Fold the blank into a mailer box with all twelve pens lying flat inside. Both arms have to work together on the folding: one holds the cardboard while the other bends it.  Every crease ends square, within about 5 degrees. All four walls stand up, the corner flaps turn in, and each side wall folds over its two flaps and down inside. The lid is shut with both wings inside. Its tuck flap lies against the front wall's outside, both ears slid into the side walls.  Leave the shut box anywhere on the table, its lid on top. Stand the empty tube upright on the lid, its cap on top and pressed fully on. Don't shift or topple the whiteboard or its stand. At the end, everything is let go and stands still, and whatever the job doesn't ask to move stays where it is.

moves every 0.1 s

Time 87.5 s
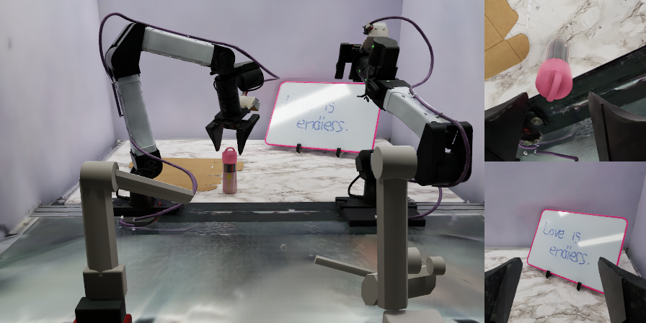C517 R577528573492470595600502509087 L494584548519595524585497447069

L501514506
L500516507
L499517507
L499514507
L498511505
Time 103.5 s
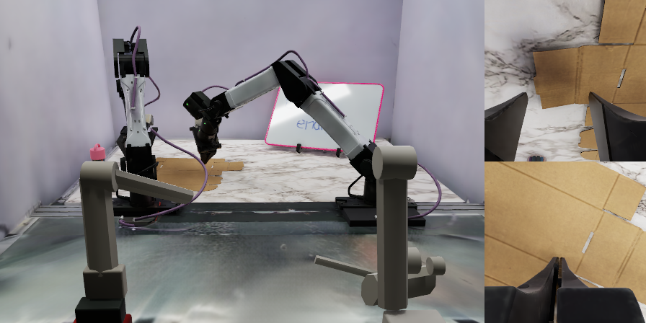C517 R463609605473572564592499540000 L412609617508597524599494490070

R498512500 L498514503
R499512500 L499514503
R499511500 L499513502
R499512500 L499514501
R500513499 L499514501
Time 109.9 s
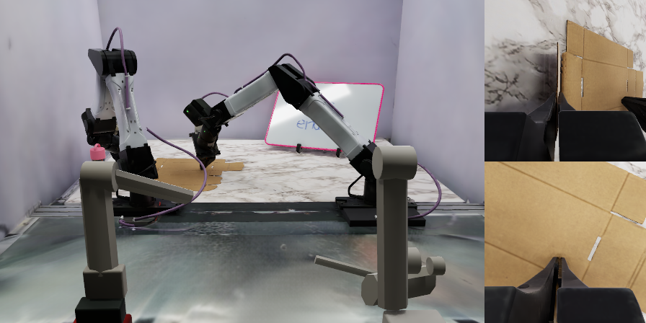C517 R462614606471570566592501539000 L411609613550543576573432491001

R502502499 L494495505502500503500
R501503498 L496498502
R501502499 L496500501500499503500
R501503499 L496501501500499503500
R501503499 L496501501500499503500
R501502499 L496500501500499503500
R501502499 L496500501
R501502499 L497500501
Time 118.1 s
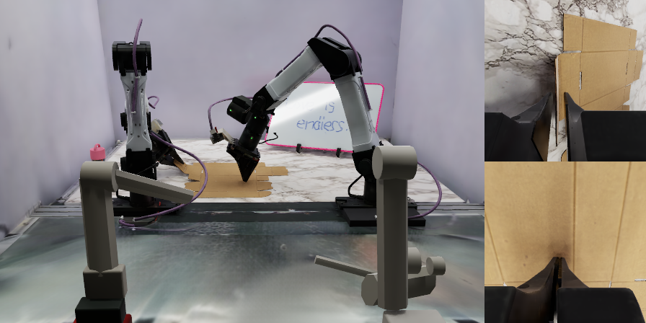C517 R497614568458591500498499600000 L447608599559556558572431493013

R507514494498499498500 L507508480477522493500
R508514494498499498500 L505505484479520493500
R507512495498499498500 L504502486479520494500
R504507497 L504500486480519494500
R503507497 L504499486479519493500
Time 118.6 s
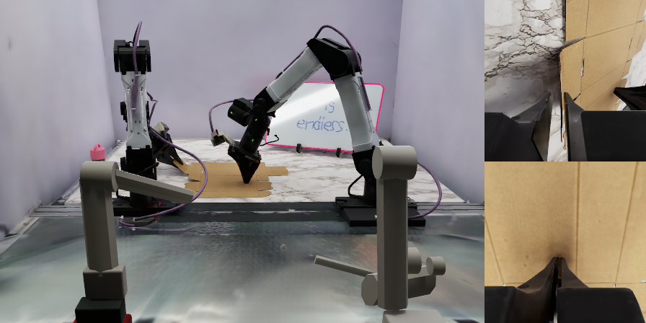C517 R498615568459591500497499600000 L446609601570564531569428493013

R503507497 L504499484478519494500
R504507497 L504499482477520494500
R503507497 L504498482477520494500
R503507497 L504497482477520494500
R503507497 L505494478475521493500
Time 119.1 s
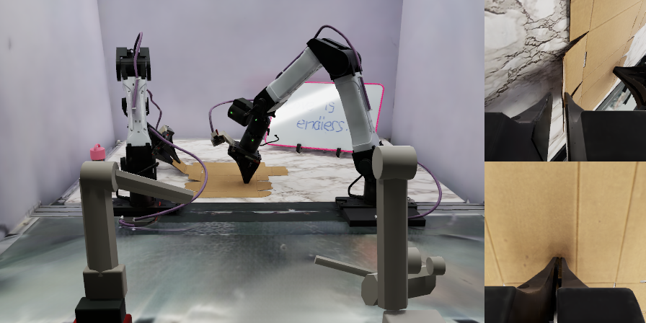C517 R498615568459591500497499600000 L445609604576565505565424493013

R503507497 L506492473473522493500
R503507497 L505494478478517495500
R503507497 L505496483483512496500
R503507497 L505497488487508497500
R503507497 L504499494491505498500
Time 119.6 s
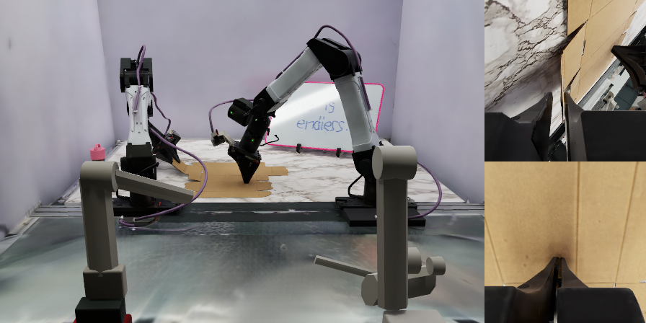C517 R498615568459591500497499600000 L445610605577561484561421494013

R503507497 L504501497492504498500
R503507497 L505503496492504498500
R503507497 L505503497493504499500
R503507497 L505504497493504499500
R503507497 L505503496493503499500
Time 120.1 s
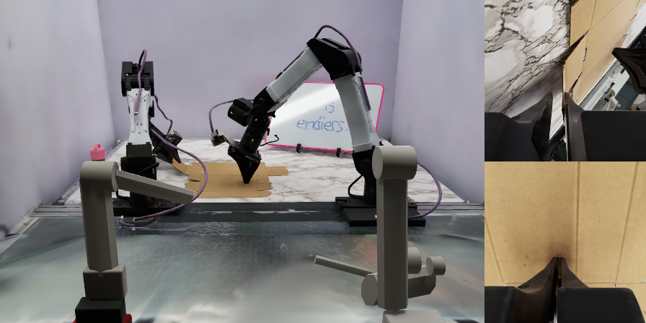C517 R498615568459591500497499600000 L445611608577561483561421493013

R503507497 L504501494493503499500
R504507497 L504501491493502499500
R504507497 L504500489492502499500
R503507497 L504500490493502498500
R503507497 L504500490493502498500
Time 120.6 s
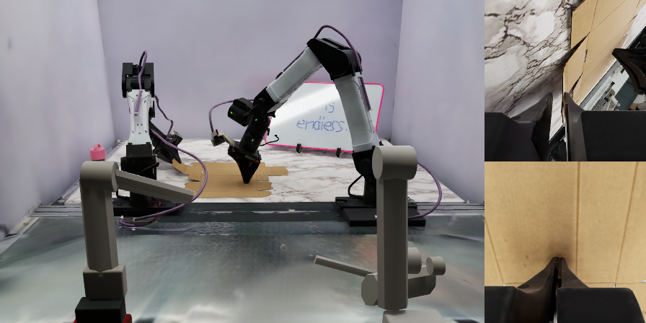C517 R498615568459591500497499600000 L445611608577561482561421494013

R503507497 L504500491494502499500
R503507497 L503499493495502499500
R503507497 L501498496
R503507497 L500498498
R503507497
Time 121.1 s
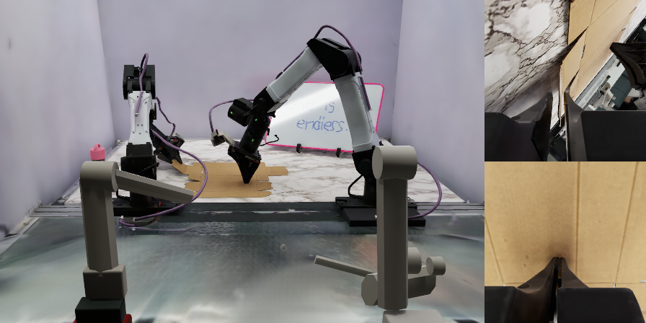C517 R498615568459591500497499600000 L447611606577559477560420497013

R503507497
R503507497
R503507497
R504507497 L499501500500499500488
R504507497 L499501501500499500488
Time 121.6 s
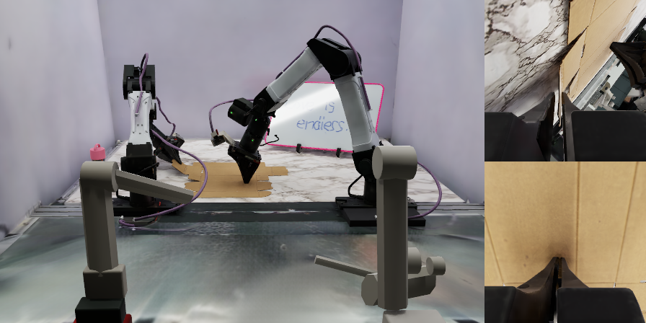C517 R498615568459591500497499600000 L447611606577559477560420497004

R503507497 L499501500500499500493
R504507497
R504507497
R504507497
R504507497 L500498499505500500500
R504507497 L500496499509500500500
R504507497 L501490497516500500500
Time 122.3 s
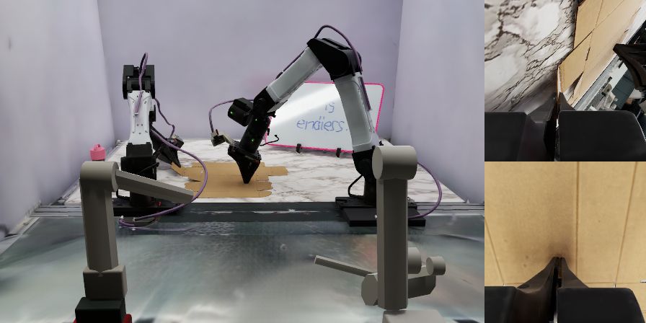C517 R498615568459591500497499600000 L446613605578559479560420496001

R504507497 L501480496522500500500
R504507497 L501477497527501501500
R504507497 L501476497529502501500
R504507498 L500480497530502501500
R504507498 L500484497530502501500
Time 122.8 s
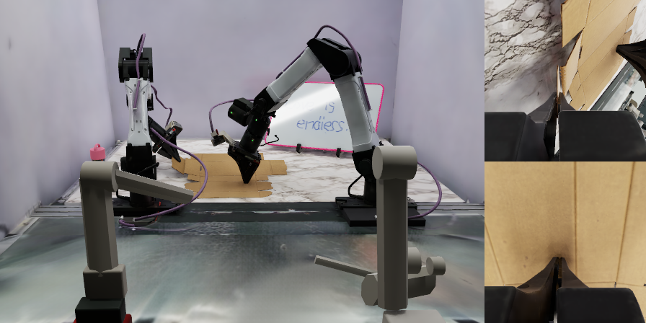C517 R498615568458591499497500600000 L447606601577564497561425474001

R504507497 L500487496530503500500
R504507498 L500487495530503500500
R504507498 L500487494530503500500
R504507498 L501487493530503500500
R504507498 L501488494530502501500
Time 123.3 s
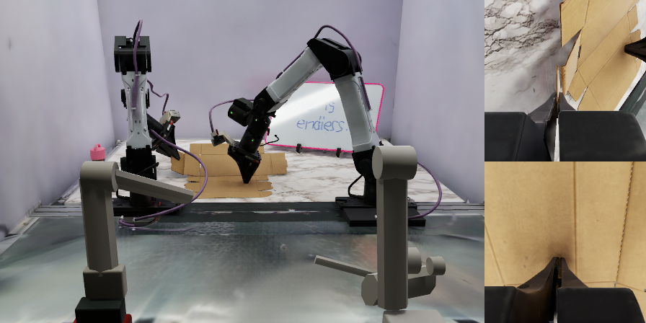C517 R498615568458591499497500600000 L447601595577562517561438451001

R504507498 L500490494530502501500
R504507498 L499491494530502501500
R504507498 L499492494530502501500
R505507497498500497500 L499491496531502500500
R507507496498500497500 L498486504536502500500
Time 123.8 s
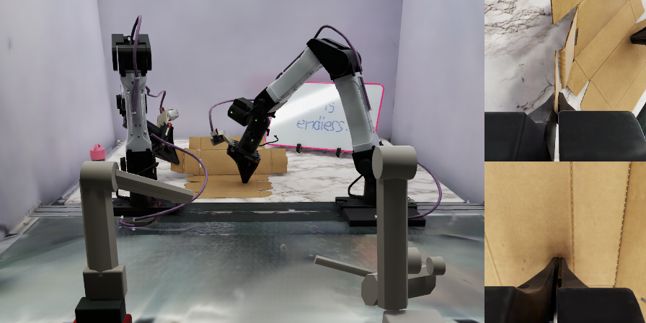C517 R497615568457590500497498600000 L448602584576557532562452438001

R508507495497500496500 L498483506538502500500
R508507495497500496500 L498483506539503500500
R508507495497500496500 L498484506539503501500
R508507495497500496500 L498484505538503501500
R508507495498500496500 L498484504538503501500
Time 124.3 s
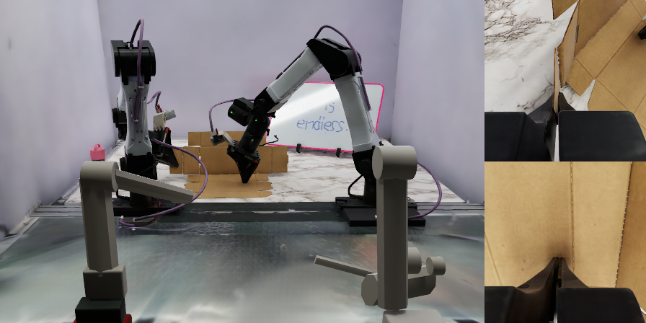C517 R497615568457590500497499600000 L448603579575544549563476426001

R508506495498500496500 L499484503537503501500
R508507495498500496500 L499484504534503501500
R508507495498500496500 L499484505531503501500
R508494495498500496500 L499483507523503500500
R508482495498500496500 L499482508517503500500
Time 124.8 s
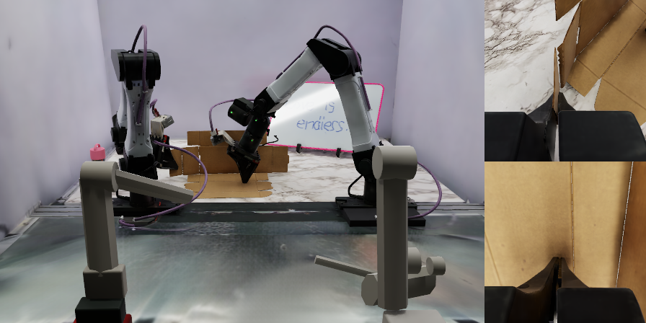C517 R497615568457590500497499600000 L448605576575529559562498422001

R508467495498500496500 L498483509512503500500
R507452496498500497500 L499484508510503500500
R503443499 L500486507508503499500
R494430504503500504500 L500487506508503499500
R490421507505500507500 L500488505506502499500
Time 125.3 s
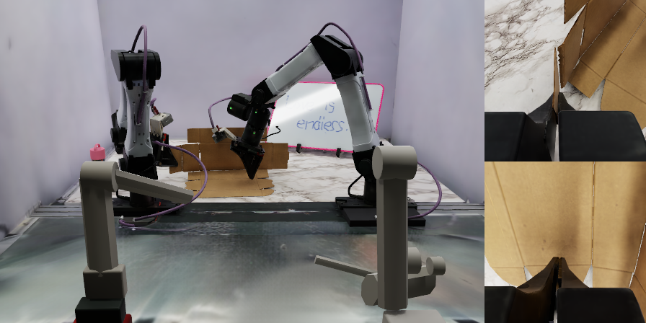C517 R501609565466594493497506600000 L447603577576525560561503421001

R490421507505501508500 L500491504504501499500
R492421506505501507540 L500495503
R494422505504501506540 L499497502
R495425505504500506538 L499499501
R497431516504500506507
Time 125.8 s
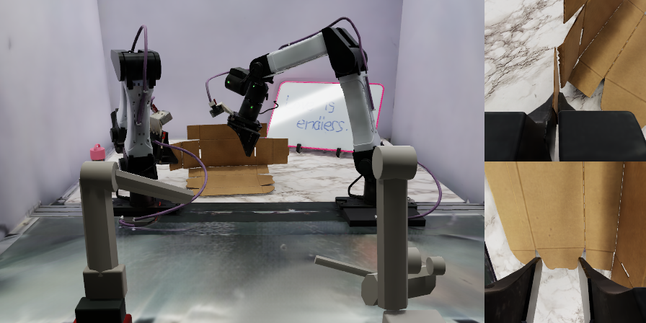C517 R499590567465593495497504600042 L447601577577523560560505420001

R499440528504500506500
R500449533504500505500
R498470533503500504500
R498487525501498503500
R497494519501498503500
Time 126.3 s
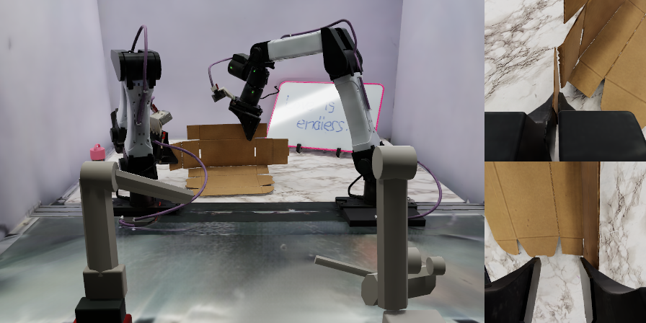C517 R500584579465594496499504600044 L447601577577523560560505420001

R494490517502498505500
R491486514504498507500
R488483509505498509500
R487484507505498509500
R487486506505499509500
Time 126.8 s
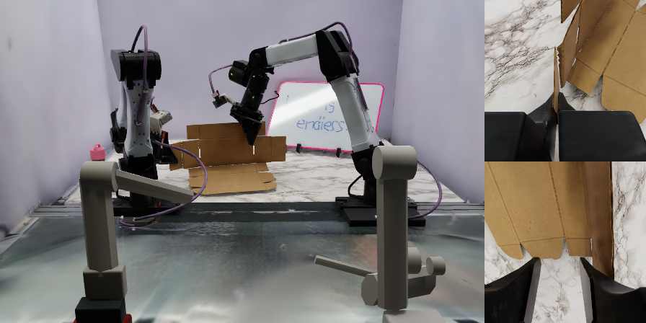C517 R501587581467594494498505600044 L447601577577523560560504420001

R489489505505499508500
R490491505505499508500
R489490505505499508500
R488486506505499508500
R488482507505499509500
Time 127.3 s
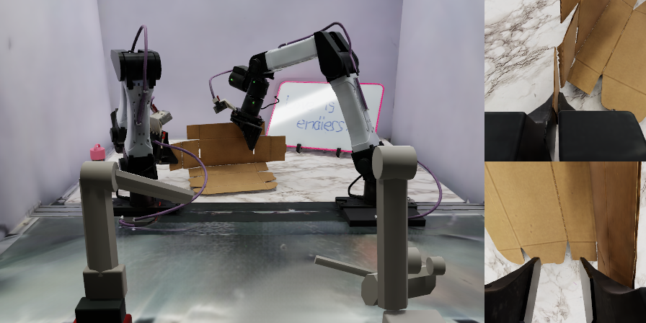C517 R501591581467594494498506600044 L447601577577523560560504420001

R488480507505500509500
R489480506505500508500
R490480506505500508500
R490480505505500507500
R491480505504500507500
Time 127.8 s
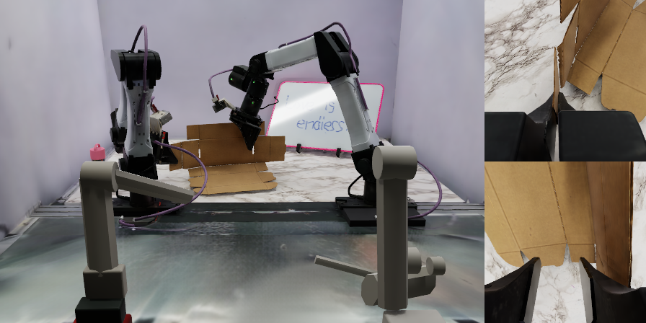C517 R500591582465594495497504600044 L447601577577523560561504421001

R492481504504500506500
R494482503503500505500
R495484503503500504500
R496489502502500503500
R497494502
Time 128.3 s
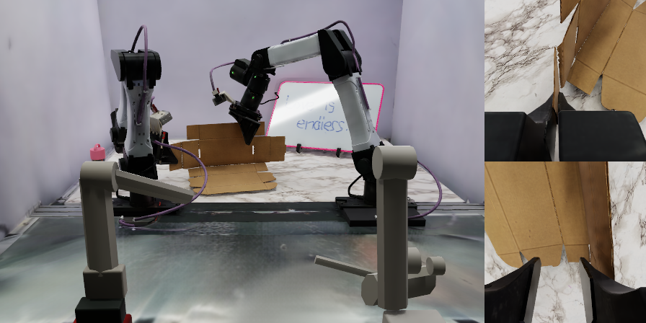C517 R499586582460592498497501600044 L447601577577523560561504421001

hold
hold
hold
R500502500
R501503499
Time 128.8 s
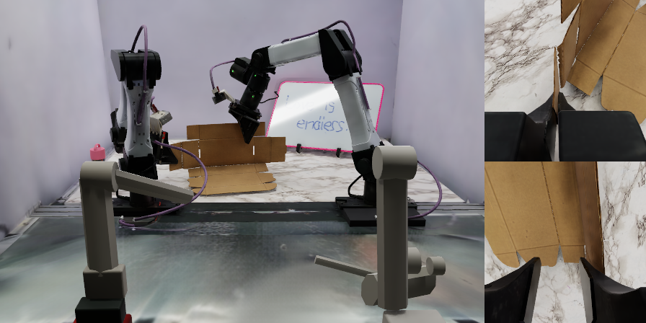C517 R498586583460592498497501600044 L447601577577523560561504421001

R501503499
R501503499
R501503499
R501503499
R501503499
R501493496 L500503501
R501484493 L500507501
R501472493 L500510501
R503464495 L501513500
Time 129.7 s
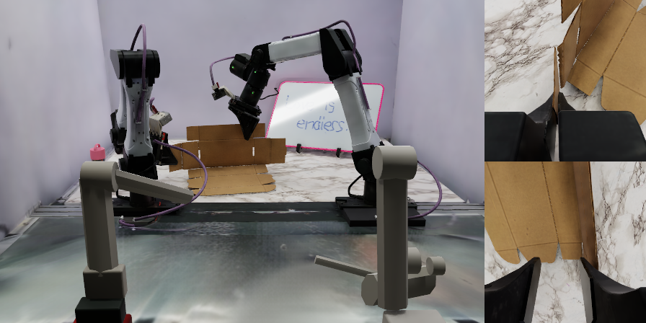C517 R498581583459591499497500600044 L447602578577523560561504421001

R504463500499500498523 L501513499
R506469504498500497523 L502514497
R507493508496500495517 L503512496
R508520510495500493500 L503509495
R511540506494500492500 L503506495
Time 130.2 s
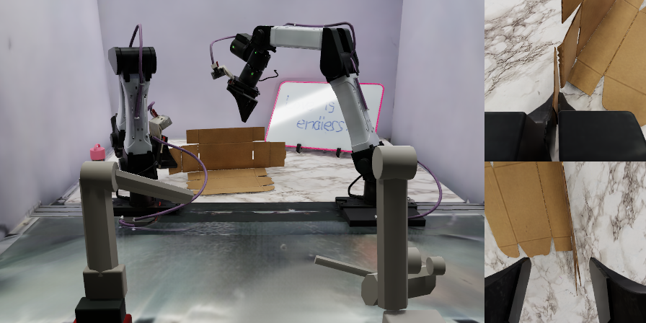C517 R497570587456590502498497600066 L446605579576523560561506421001

R509543502495499493500 L503505494
R506539499496498495500 L504506493
R501529500498498498500 L504507493
R499522502 L503506494
R500521502 L502505496
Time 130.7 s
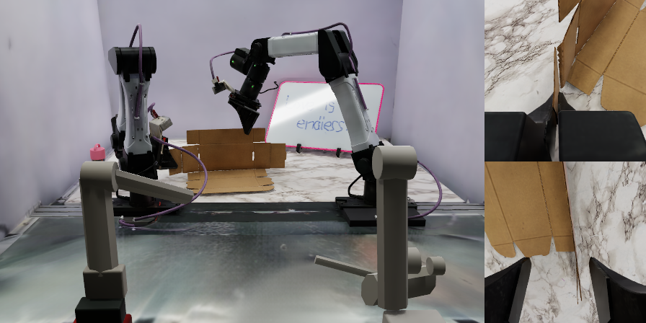C517 R498579587460591498498501600066 L447605578576523561561507421001

R501520502 L502504497
R501519501 L502503497
R501517501 L501502498
R502518501
R502515500
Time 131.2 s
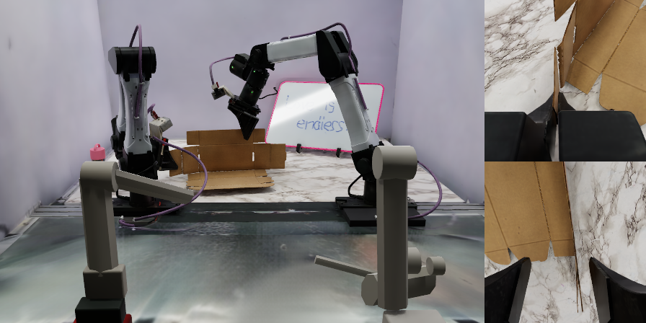C517 R498583587459591498498501600066 L447606578576523560561506421001

R503513500
R503509500
R503509500
R504508499
R504508499
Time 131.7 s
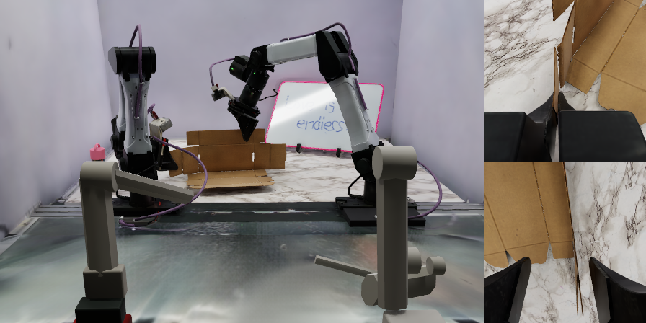C517 R498585587459591498498501600066 L447606578576523560561505421001

R504507499
R502504500
R500502500
hold
hold
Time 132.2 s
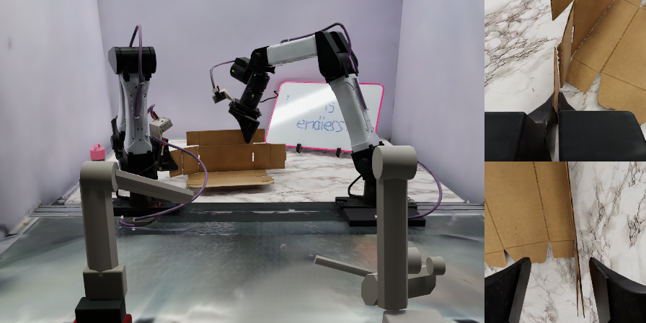C517 R498586587460592498497501600066 L447606577577523560561504421001

hold
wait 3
R500501498500500499460
R500502496500500499460
R501502494500500499460
R501501493500500500472
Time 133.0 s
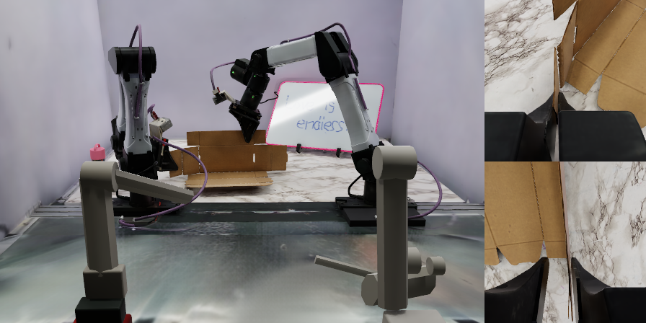C517 R499587587461592497497502600018 L447606577577523560561504421001

R500498493501501500476
R499494493501501501489
R499492492 L500498501
R499491491 L500498501
R499491491 L500498501
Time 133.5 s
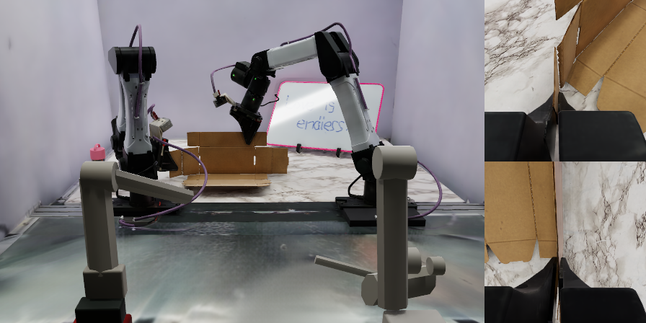C517 R499589586461592497497502600002 L447607577576524560561504421001

R498490492 L500498501
R498490493 L500498501
R498490493 L500498501
R498490493 L500498501
R498490493 L500498501
R498491494
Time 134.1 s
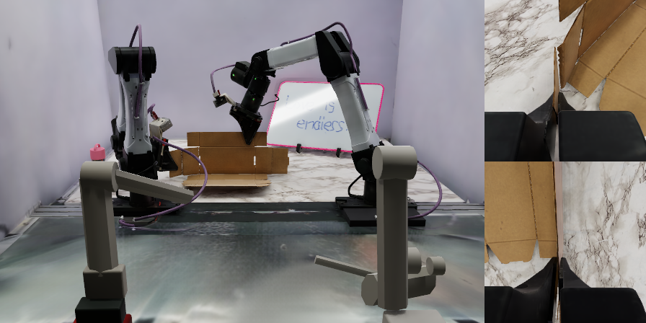C517 R499588585461592497498503600002 L447606578576524560561504421001

R499491496
R499493499
R500494501
R500496502 L500502500
R499497502 L500503499
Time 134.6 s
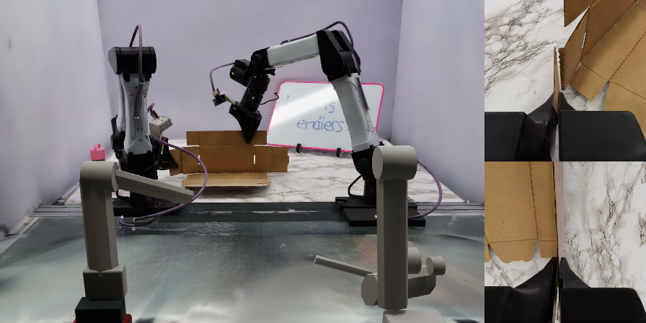C517 R499587583461592497498502600002 L447605578577522560560506420001

R499497502 L499503499
R499498502 L499503499
R499498502 L499504499
R499498502 L500504499
R499498502 L499504499
R499498502 L500503499
R499498502 L500503499
R499498502 L500503499
R499498502 L499503499
R499498502 L499503499
R499498502 L500503498
R499498502 L500502498
R499498501 L500502498
R499498501 L500502499
R498498501
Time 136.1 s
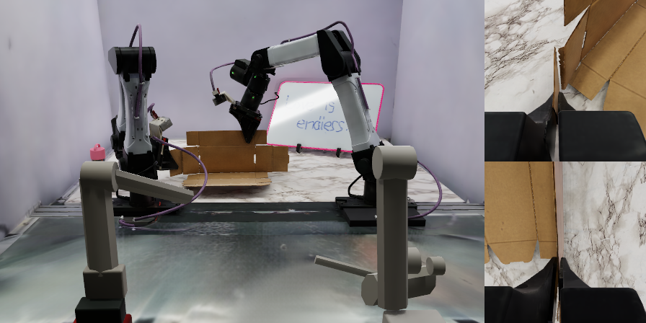C517 R499587583461592497498502600002 L447606578577522560560504420001

R499499501
R499499501
R499499501
R498499501
R498499501
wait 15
R500503502 L500500502497500500500
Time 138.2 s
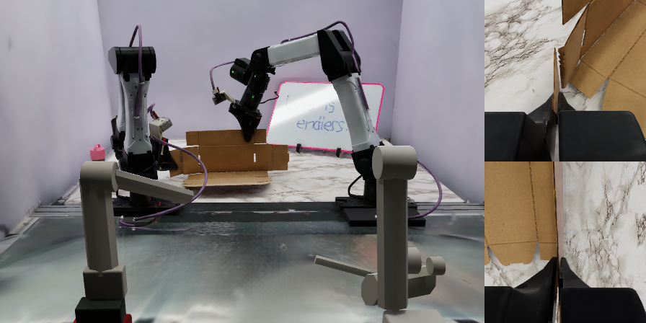C517 R499586584460592498498501600002 L447606578577523560561504421001

R500505506 L500500504493500500500
R500507511 L500500507486500500500
R499509516 L499498511481500501500
R499514519 L499498511477500501500
R500520519 L500503506474499500500
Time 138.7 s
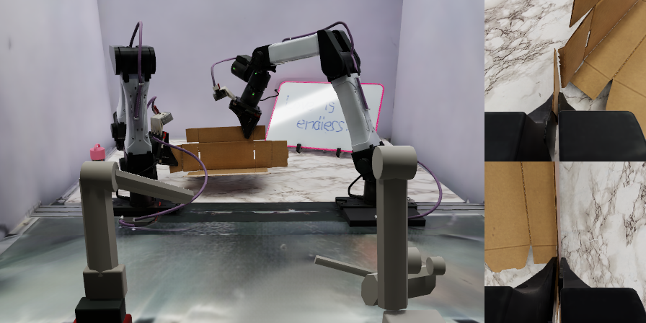C517 R498584588458591501498499600002 L446604583577532556561493421001

R500526517497499497499 L501507502471499499500
R502528516497499497499 L502509501470500499500
R502528517497499497499 L503507501471500499500
R503526517497499497499 L504504501472500499500
R503526518498500496499 L504502500472500499500
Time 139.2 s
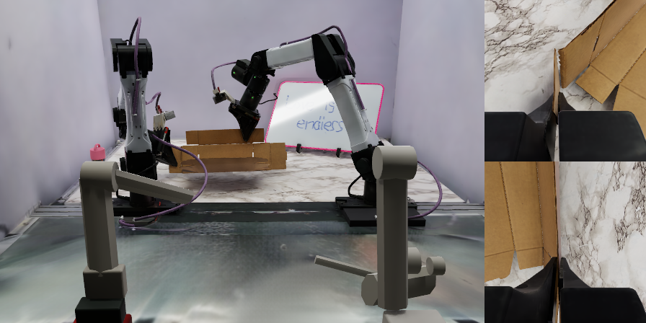C517 R497588594457590500497499600002 L446605588576548545562470427001

R503527517498500496499 L504502499472500498500
R504528515497500496499 L505502498471500498500
R504530515497500496499 L505502497471500497500
R505531516497500496499 L506501498471500497500
R506533516498500495499 L506500498471500497500
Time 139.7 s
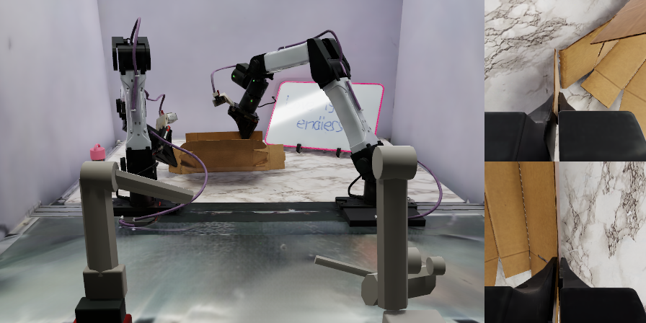C517 R497591599457590499496499600002 L445607592576559529562451439001

R507534515498501495499 L506499498471500497500
R507535514498501495499 L506498497471499497500
R507537512497501495499 L506498497471499497500
R507539511496501495499 L506498497471499498500
R508541509496501495499 L506498497471499498500
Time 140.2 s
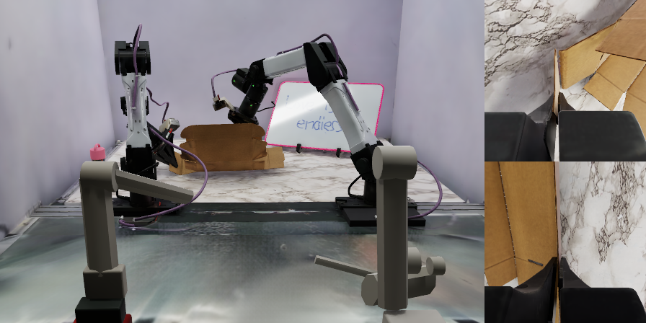C517 R496596604456590501496497600002 L445609596576564510561434456001

R508542507496501495499 L506498497471499498500
R508543504495501494499 L506499497472499498500
R508545503495502494499 L506500497472499498500
R509547500494502494499 L506500496473499498500
R510548498493502493499 L506501496474499498500
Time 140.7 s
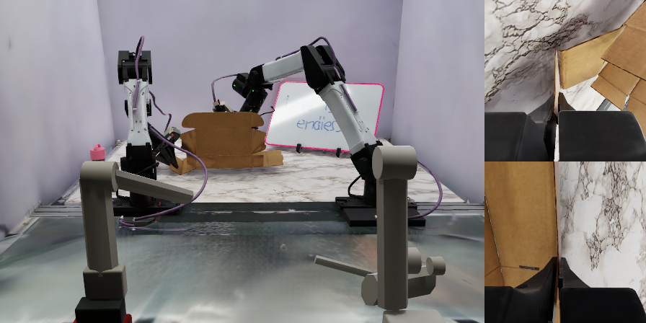C517 R496600608455589503495494600002 L445611599577564491561424478001

R510546495493502493499 L506500495478499498500
R512547493492503493499 L506500495480499499500
R513548491491503492499 L506500495482499499500
R514547489491503492499 L506499494485500500500
R517547488491504491514 L506501494489500500500
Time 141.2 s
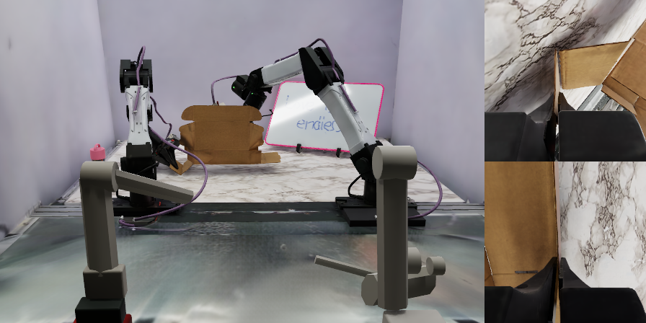C517 R494602610452588504494492600002 L445613601577560481560421493001

R518545487490504490509 L505503494492500500500
R519543487491504490507 L505503496495501500500
R519541487490503489500 L505502498496501499500
R520541486490503489500 L505502499
R520539486490503489500 L505501500
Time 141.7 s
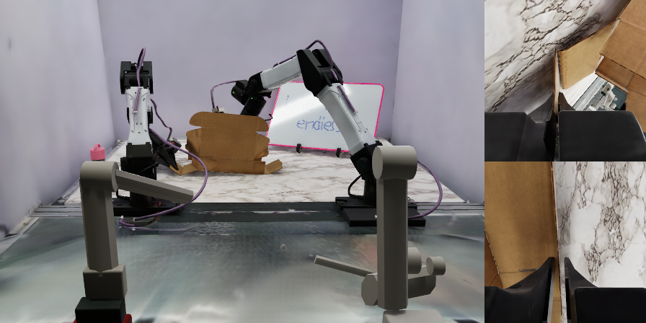C517 R494608609454589502495496600010 L445613599577560478561420498001

R518528488492502491500 L505501501
R512512493496502494500 L504501502
R507501496499501497500 L504501503
R503497497 L503500504
R501497498 L502500504
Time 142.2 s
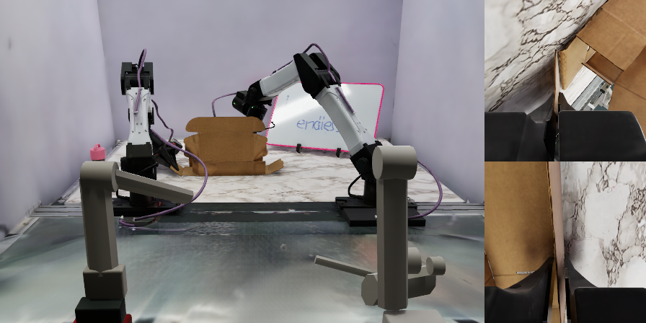C517 R498614607461592498498502600010 L446614599577559476561420498001

R499495499 L502500504
R498494500 L501500504
R498494500 L501500504
R498494500 L501500503
R498494501 L501500503
R498494501 L501500503
R499494501 L501500503
R499494501 L501500503
R498494501 L501500503
R498496501 L501500502
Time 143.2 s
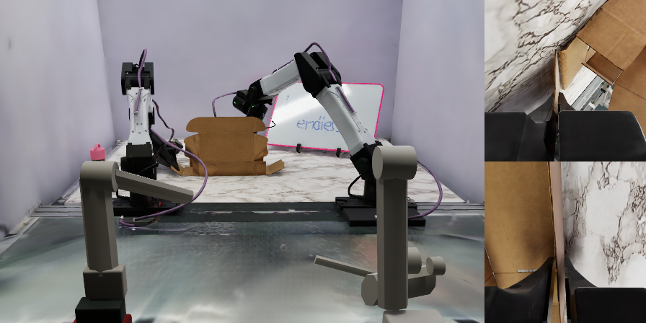C517 R499613607461592498498501600010 L446614599577559475560420498001

R498498501
hold
hold
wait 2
R509496499499497500500
R519492496499493501500
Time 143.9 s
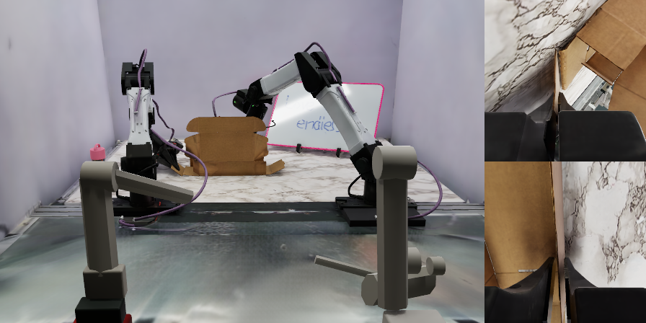C517 R499613607461592498497501600010 L446614599577559476560420498001

R533488498499498499500
R544485501498504497500
R543486504498507496500
R529493501499513494500
R516502495498518491500
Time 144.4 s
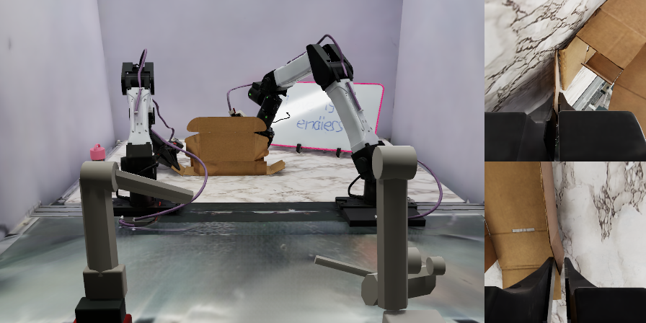C517 R511607609462593501504501600010 L447614599578559477560420497001

R508506491498524488500
R502507491498527488500
R500506490497529487500
R501505491497530487500
R502504492495530486500
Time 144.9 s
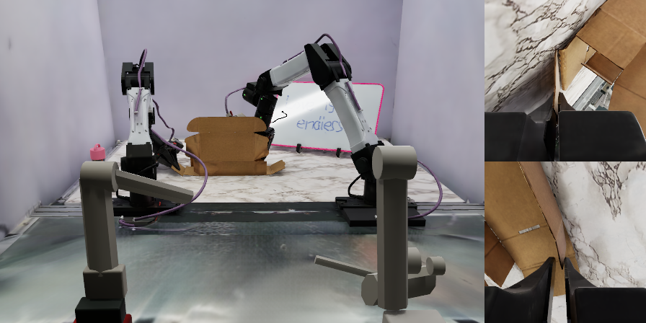C517 R511607606475597507533502594010 L447614599578559477560420497001

R502505493495531486500
R501510492493530486500
R503516489491530485500
R503516488490529485500
R502515489490528485500
